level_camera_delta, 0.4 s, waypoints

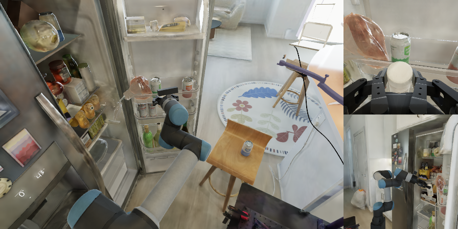R -53 616 780, -28 37 89, 95 0 30, 41. Camera 1797, 0 69 72, 100 0 0

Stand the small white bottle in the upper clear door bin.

R521434520485551500460
